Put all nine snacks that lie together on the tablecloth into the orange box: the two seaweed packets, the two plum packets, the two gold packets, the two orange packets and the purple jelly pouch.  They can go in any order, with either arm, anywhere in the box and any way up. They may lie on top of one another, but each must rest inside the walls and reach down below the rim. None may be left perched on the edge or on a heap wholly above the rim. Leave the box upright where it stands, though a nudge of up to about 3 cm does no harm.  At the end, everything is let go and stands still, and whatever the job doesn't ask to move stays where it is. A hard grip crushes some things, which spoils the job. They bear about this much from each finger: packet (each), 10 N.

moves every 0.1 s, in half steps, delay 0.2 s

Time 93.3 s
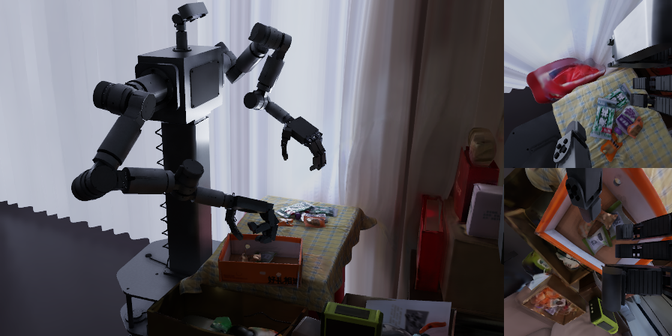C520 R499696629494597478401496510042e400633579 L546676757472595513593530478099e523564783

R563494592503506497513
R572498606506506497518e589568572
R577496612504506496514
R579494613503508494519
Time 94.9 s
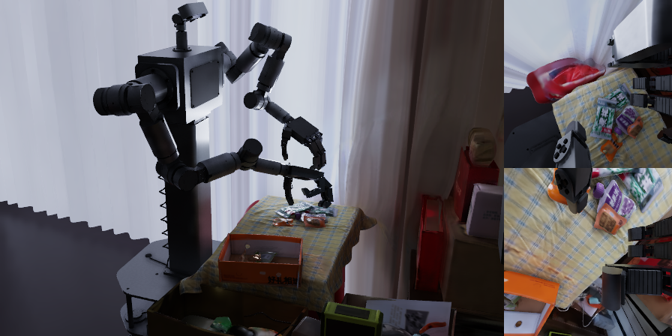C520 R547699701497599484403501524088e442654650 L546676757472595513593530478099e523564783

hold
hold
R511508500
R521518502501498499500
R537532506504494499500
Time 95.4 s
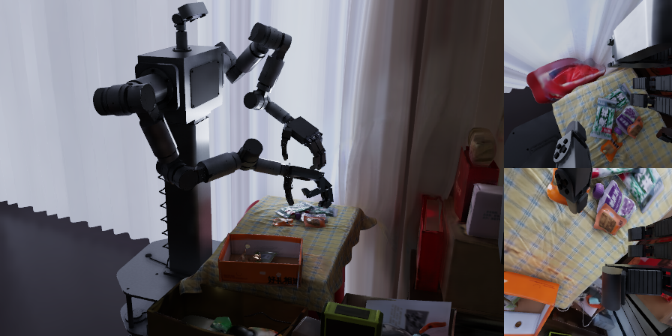C520 R548700701497599484403501525088e444653652 L546676757472595513593530478099e523564783

R548546506503492500500
R535550504500494500500
R520550506
R508542503
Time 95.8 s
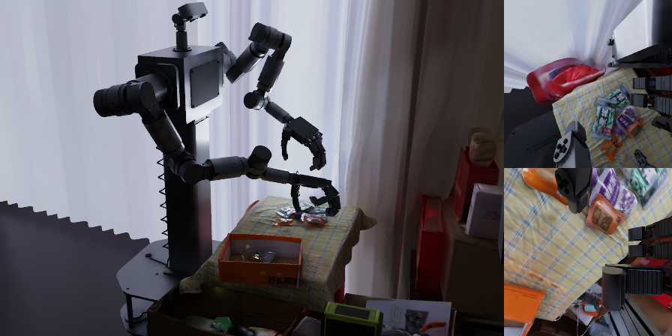C520 R556709701497599487402500521089e448649657 L546676757472595513593530478099e523564783

R503532503
R503526500e531476492
R504524496494498497500e545462492
R506512494496498496495
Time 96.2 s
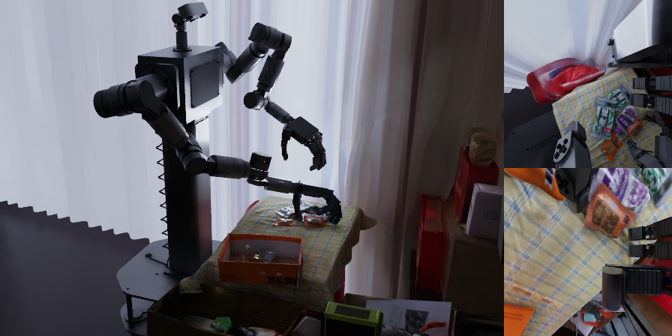C520 R556718703496599489402499521089e452643663 L546676757472595513593530478099e523564783

R506502494493496496495
R500502500499498499492
R500502503500500497492
R497502503500500494492
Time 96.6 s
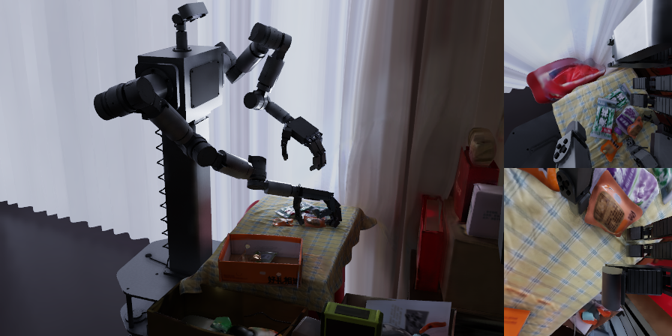C520 R557719702498599486402501520081e457638663 L546676757472595513593530478099e523564783

R496504501499500493493
R496502501500500497492
hold
hold
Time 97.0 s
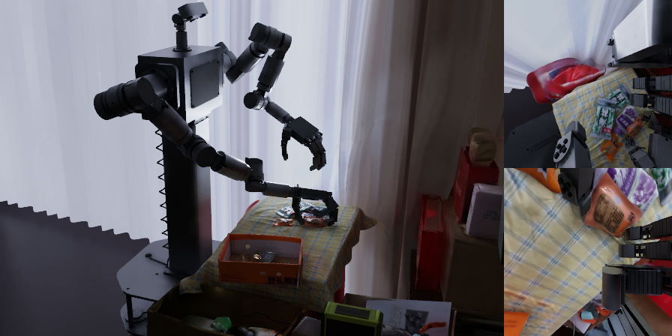C520 R557719702502599486402504520064e456639664 L546676757472595513593530478099e523564783

hold
hold
hold
R500500500500500500495
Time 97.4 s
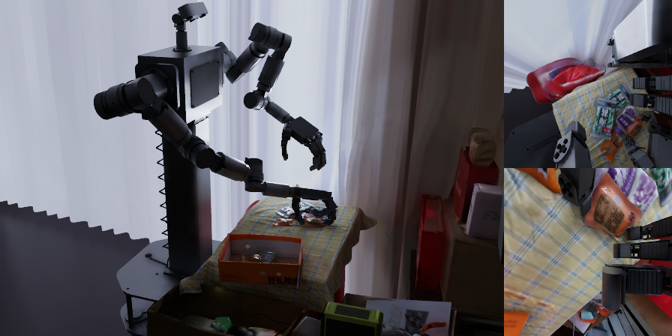C520 R557719702502599486402504520062e456640663 L546676757472595513593530478099e523564783

R500500500500500500495
hold
hold
hold
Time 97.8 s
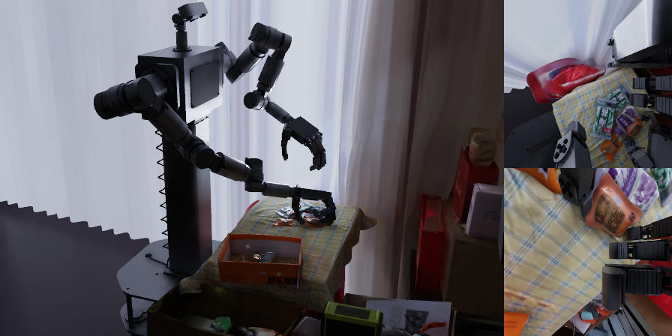C520 R557719702502599486402504520057e455640663 L546676757472595513593530478099e523564783

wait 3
R500496500
R500492500
R497488500
R499480501e480528480
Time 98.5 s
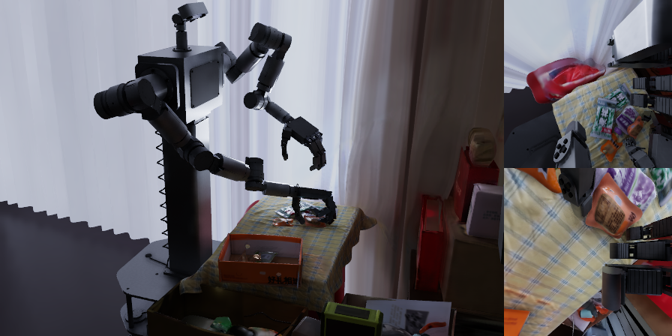C520 R557718702502599486402505519056e453642662 L546676757472595513593530478099e523564783

R497472503e483524477
R499468501
R497466503
R497466503
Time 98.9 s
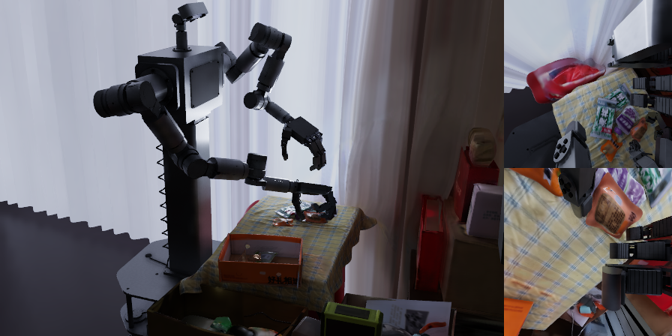C520 R557712702502599485402505519056e449647659 L546676757472595513593530478099e523564783

R497482503
hold
hold
hold
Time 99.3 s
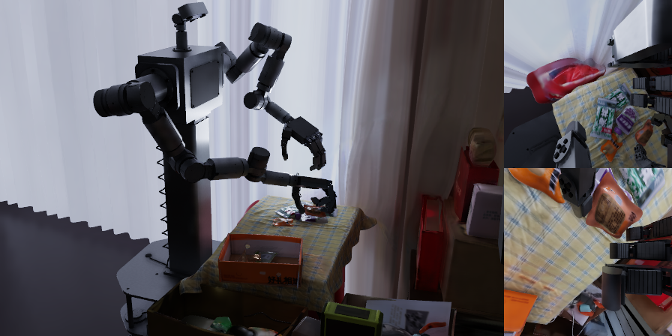C520 R556708703502599486402504520056e448650655 L546676757472595513593530478099e523564783

hold
R493490487
R485482476499498499500
R468472456
R456460439499498501500
R442452419497496506500
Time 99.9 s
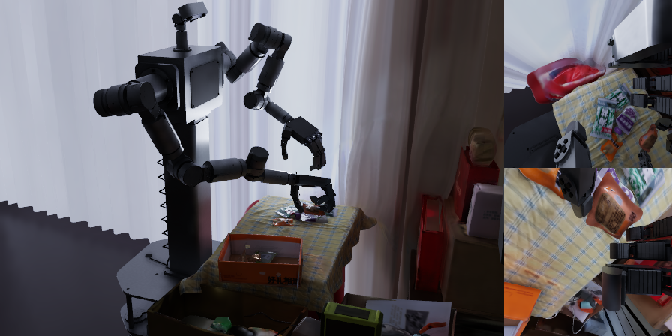C520 R552703696503599485402506518056e445652642 L546676757472595513593530478099e523564783

R434444408496496504500
R427454395497496503500e450498375
R424466392496496501500e435494384
R421486389497498503500
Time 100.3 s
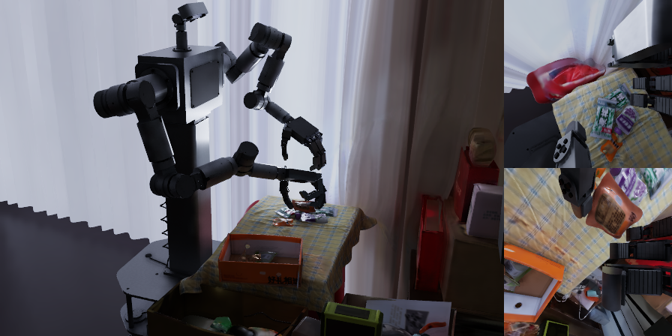C520 R540692679502598483401505515056e439652619 L546676757472595513593530478099e523564783

R421498387494496503500
R420506385494496503500
R420506385496496501500
R420508385496496501500
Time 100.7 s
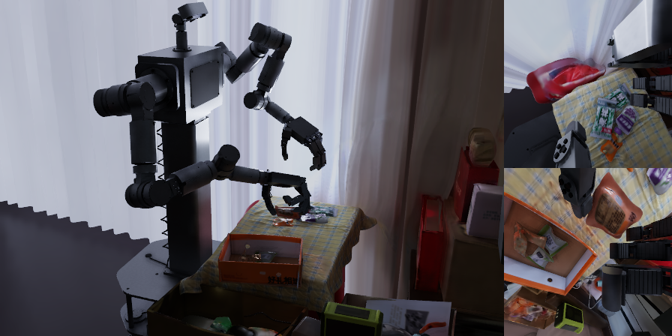C520 R522691653501598480401503512056e421645594 L546676757472595513593530478099e523564783

R418508387494496503500
R423506391494496503500
R425508396494496503500
R441510418493496501500
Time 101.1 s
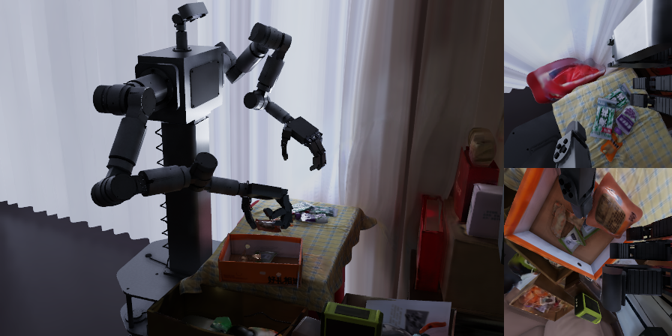C520 R505692629500598478401502510056e403634581 L546676757472595513593530478099e523564783

R452510438492496503500
R470514465487500504500e484472487
R485518482484502504500
R496524490486502503500
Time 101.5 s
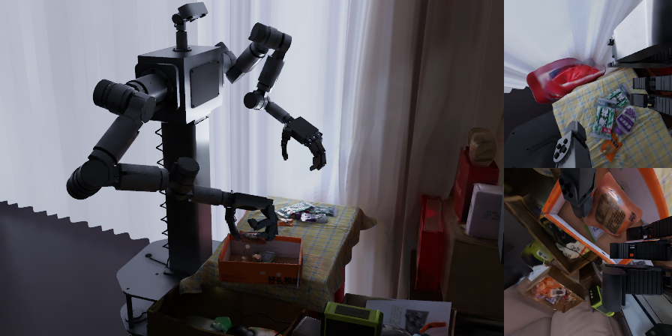C520 R497694618498596471400500509056e394627577 L546676757472595513593530478099e523564783

R500534497490502501500
R501538501
R499540501
R499524501
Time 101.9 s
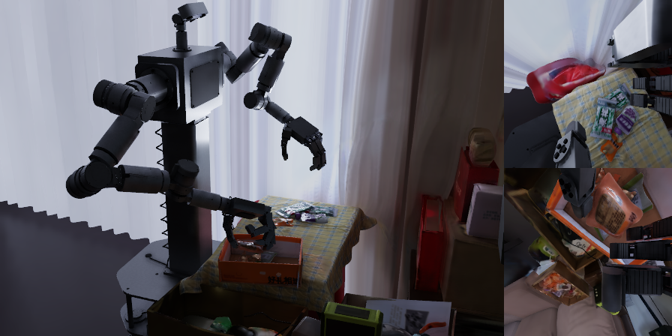C520 R497700617497594465400500510056e394629577 L546676757472595513593530478099e523564783

R501506501
hold
hold
hold
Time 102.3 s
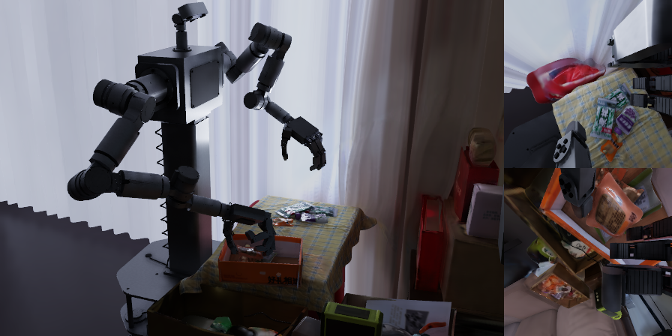C520 R497703617497594465401500510056e393632579 L546676757472595513593530478099e524564783

hold
R500500500500500500521 L503508492499508499500
R500500500500500500521 L507514484499514496500
R500498500500500500527 L513526470496524493500
R500496500500500500520 L519536459493532490500
R499486499500500500510 L523548446492542486493
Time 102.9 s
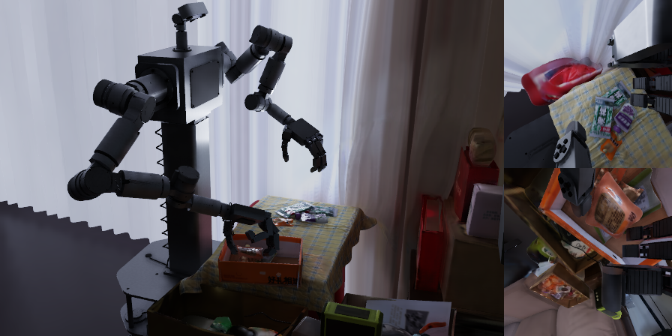C520 R497703617497594465401500510081e394631579 L548679753476596513591527468099e525569783

R499476501 L527556434492550483494
R500462500 L527562434492554483500e531586528
R500452500 L527562434492554483500e530590535
R500460497 L523554446492546486495
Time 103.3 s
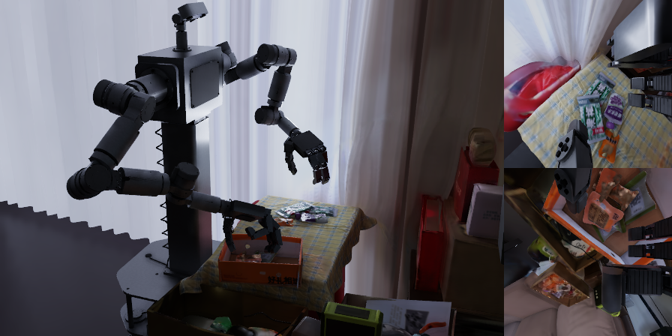C520 R497698618497594465400500510089e394628577 L554689739493599512576513437092e530583786

R499470499 L519546456494538489495
R500484500 L513534470497528492500
R500496500 L509524480497520494500
L504512490497508497500
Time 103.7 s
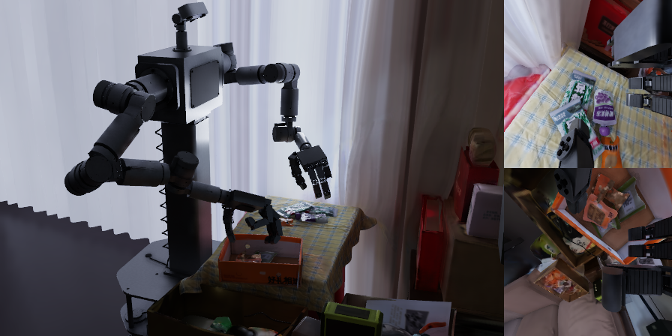C520 R497691617497594465400501510089e396623574 L558699728505600507555503416086e533598792

L501504499
hold
hold
hold
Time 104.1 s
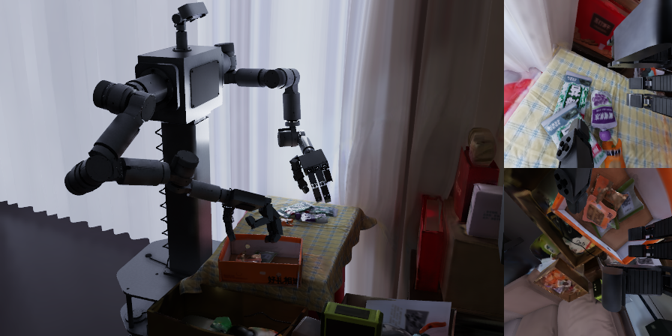C520 R497691617497594465400501510089e396623574 L559700727506600507553502415086e533602793

L504510487500502500507
L510518476500504500507
L514534466501508501517
L519546456501510501514
L510550473503506500507
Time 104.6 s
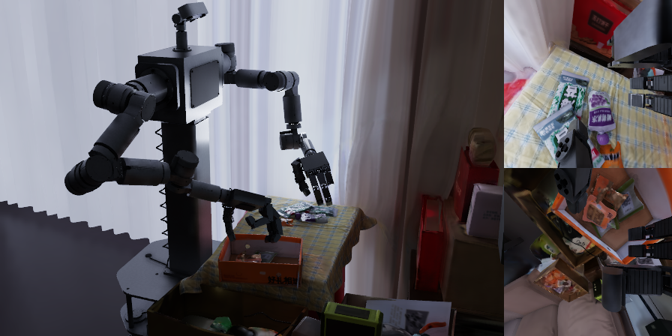C520 R497691617497594465400501510089e396623574 L561703722505600506550503414099e532608794

L501548493
L499538501
L499528501
L500524500
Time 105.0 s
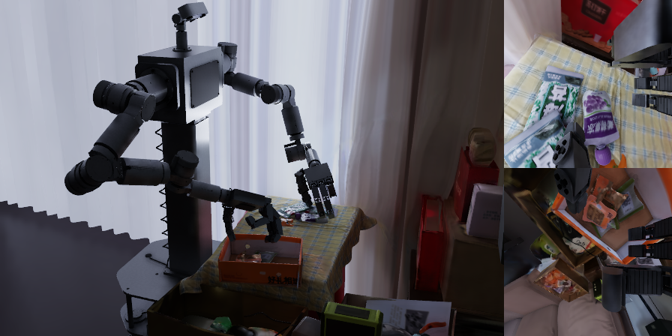C520 R497691617497594465400501510089e396623574 L562712719505600507548504412105e529620796

L500522500
L497518494499498501500
L499514487499496504500
L500512483499492504500
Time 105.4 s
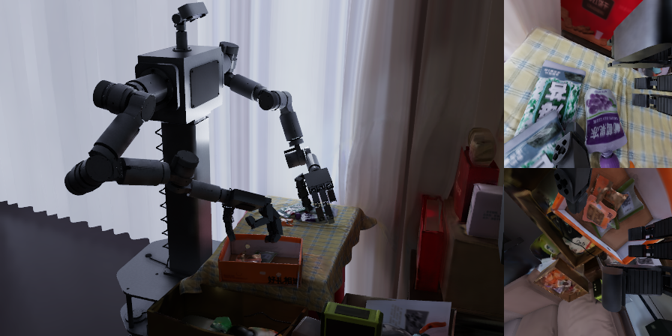C520 R497691617497594465400501510089e396623574 L562717718505600507549503413105e526627797

L499512482499490504500
L497508480500488503495
L496506482500488500495
L497500480499486501500
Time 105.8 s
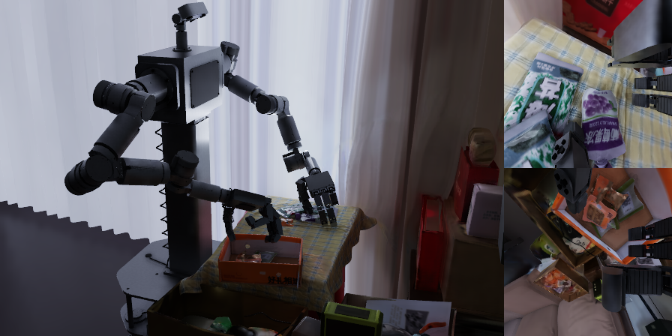C520 R497691617497594465400501510089e396623574 L563719714502600506555504417101e523630796

L500500480500486503500
L499500487501492501500
hold
hold
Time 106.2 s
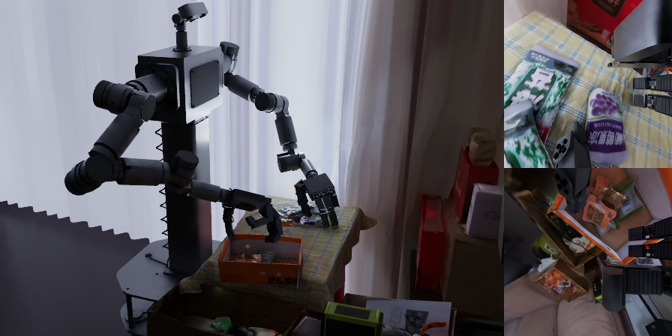C520 R497691617497594465400501510089e396623574 L563719711501600507561504421100e523628794

hold
hold
L493498501500506497495
L484496504501512496495
L483500503501514496492
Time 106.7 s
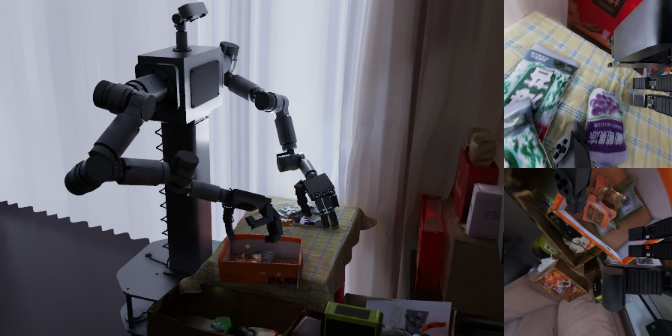C520 R497691617497594465400501510089e396623574 L562719711502600507560504420096e523628793

L484504501501514493491
L490508501501508496505
L497508500
L500506500499500499495
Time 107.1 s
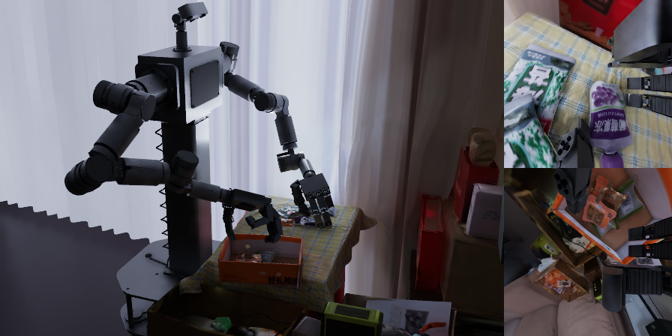C520 R497691617497594465400501510089e396623574 L558720711506600507553503415083e523629794

L499506501499500499495
L496506501500500500492
L496506501499502499495
L496504504496502499496
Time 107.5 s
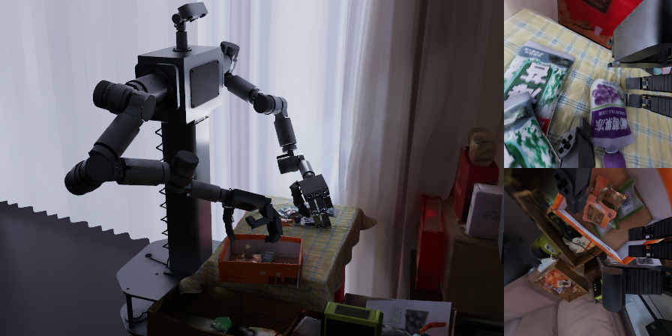C520 R497691617497594465400501510089e396623574 L558720711506600506553501415071e521631795

L493506507494500500494
L494504506493500499493
L494504506492500497495
L496506507492500497491
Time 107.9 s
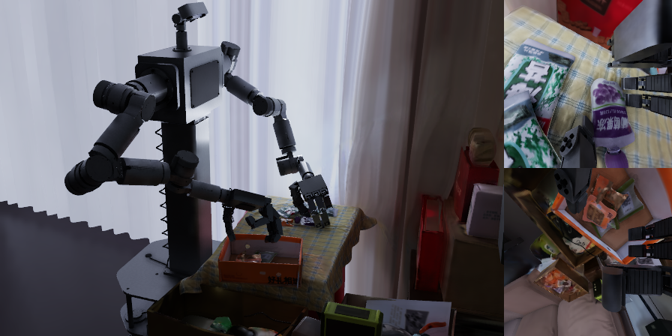C520 R497691617497594465400501510089e396623574 L558720712508600501552497415067e520635797

L496506507492502497491
L494506506496502499491
L496508504500500500491
L500502500500500500491
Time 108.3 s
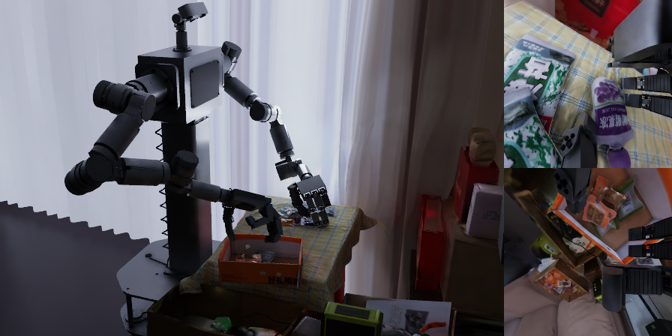C520 R497691617497594465400501510089e396623574 L557720712509599495552491415060e516641800

L499502501501500499495
L499504501501500499495e506492494
L500502500501500501495
L499504501500500500505
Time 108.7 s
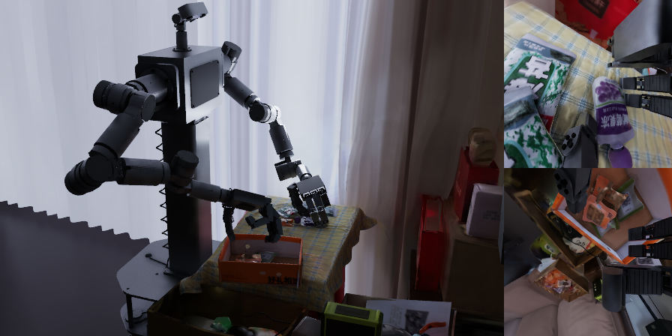C520 R497691617497594465400501510089e396623574 L557720712510599495552491415060e516641800

L500500503
L500500503e513482490
hold
Le507490493
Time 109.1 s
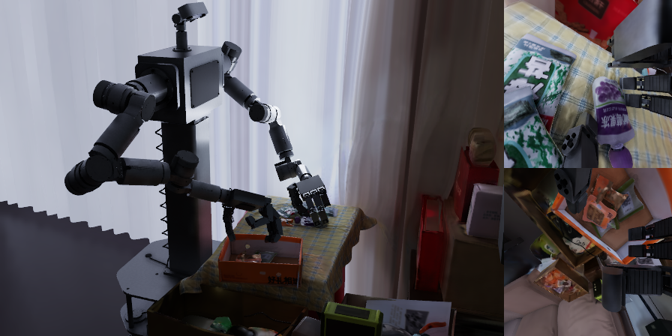C520 R497691617497594465400501510089e396623574 L557720712510599495552491415059e516641801

Le506490494
Le504490493
L494500494501492501500e520470480
L492500489503486503500e527454470
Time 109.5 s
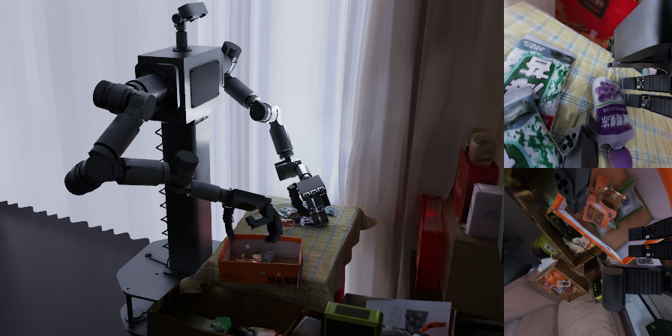C520 R497691617497594465400501510090e396623574 L557720712510599495552491415059e517639799

L489496480503476506500
L483498474501470507500
L479500473500470508500
L479500473501470507500
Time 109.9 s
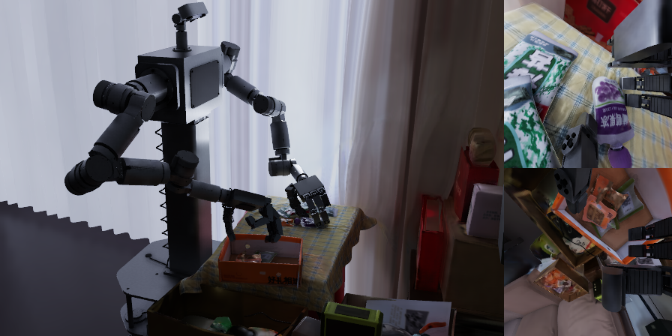C520 R497691617497594465400501510090e396623574 L556720709510600498565492424059e520632794

L477500474501470507500
L477500474500472508500
L479502479500476508500
L479502482501480507500
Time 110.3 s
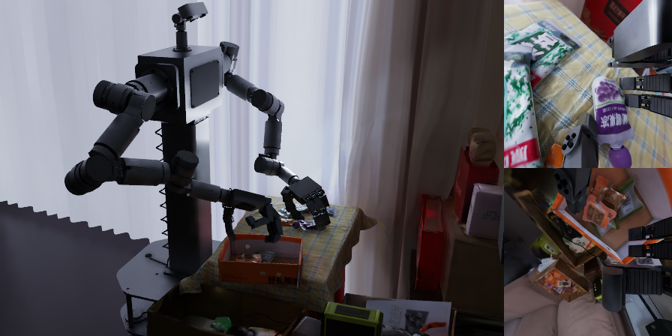C520 R497691617497594465400501510090e396623574 L552720704507600501580495440058e517630787

L476502476501476507505
L470502470500472508500
L465504470500470508500
L463504469501470507505
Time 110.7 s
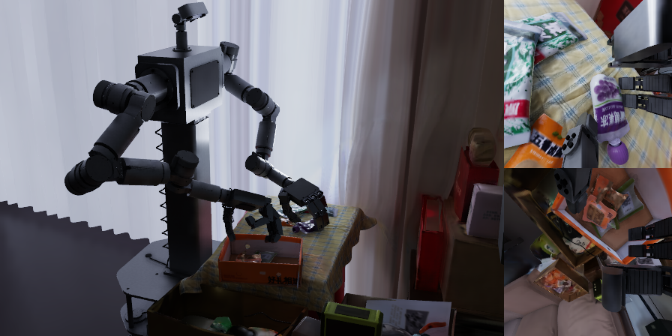C520 R497691617497594465400501510090e396623574 L549719700503600502590498456055e511631782

L466506474500476508500e448534490
L470506479499482507500e453534498
L482506490500490506506
L487506496499498504507
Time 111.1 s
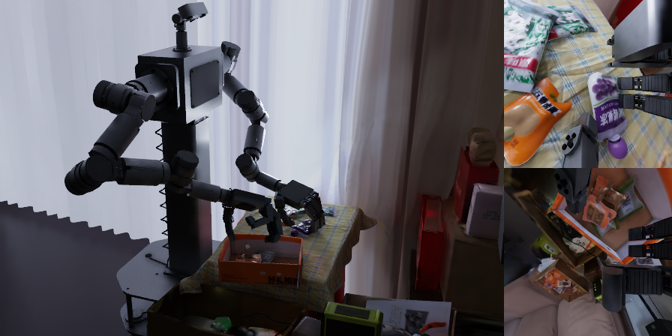C520 R497691617497594465400501510090e396623574 L545719695501600503596500474035e502636778

L493504499
L492500497
L493500499
L496502499
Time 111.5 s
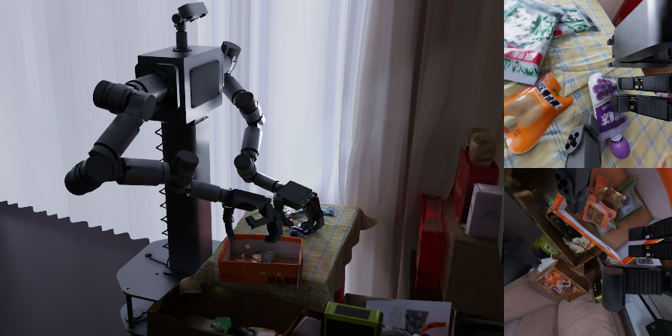C520 R497691617497594465400501510090e396623574 L544719694500600503597500474039e500637778

L496502499
L494502497
L496502499
L494504500
L494504500
L496502499
L494502497
L494504497
L496502499500500503528
L494498500500500503528
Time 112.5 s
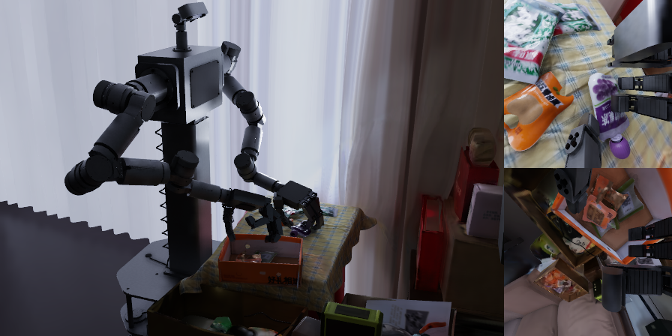C520 R497691617497594465400501510090e396623574 L544719694500600503597501474039e500637778

L494494500500500503536
L496490499499500501530
L499480501499500501517e531492511
L503470506500500500506e545484514
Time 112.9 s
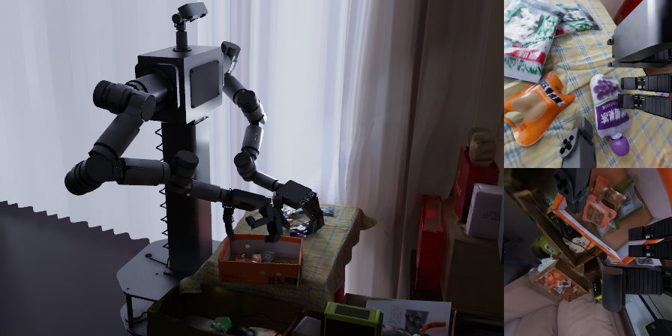C520 R497691617497594465400501510090e396623574 L542718694498600502597502474077e503635778

R507498513503502500500 L510446518
R514498528504506499500 L510430533
R525496551507512496500 L518426561501494501505
R534494568510516496500 L518430584500490503505
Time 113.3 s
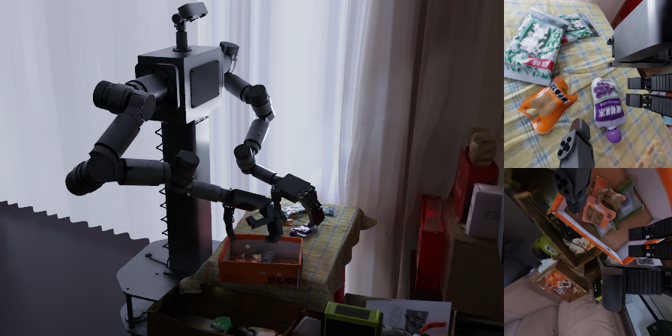C520 R498692620496594466401501512090e398627576 L541709698497600502596504473083e514628781

R545490591516520493495 L522434602500488503507
R553490608518524493495 L522438610500490503505e562418531
R556496616518526493494 L522440610500490503506e551414526
R557500618520528492500 L522440610503490503505
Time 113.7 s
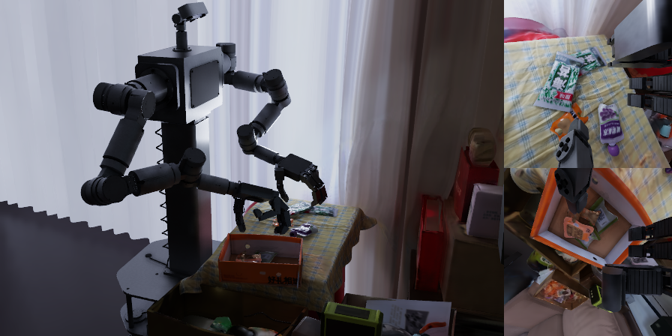C520 R507691638496597475404503526083e404644591 L545696718493600501598507481090e529614788

R557512618520528492500 L519448593500490503506
R556520616517526492500 L515458578500492503500e521444521
R555526612517524492500 L510470555e508450503
R553530608517524492500 L510476538501496499500
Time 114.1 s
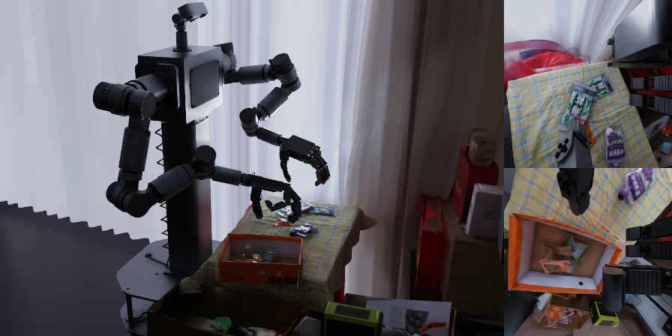C520 R520694665499599490412504547079e411663627 L548685740490599501599510488096e537601795

R543528592513522493500 L504488518
R536522577510518496500e512486626 L500496506
R527516552506512497500 L499500501e493486484
R518510538506508497500 Le490484482
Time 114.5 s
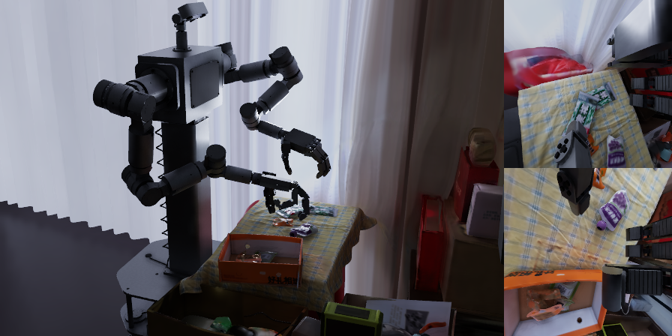C520 R528699682502600499419503559079e414665651 L549683743490600502599510489096e537596795

R508504517
R504500504
hold
hold
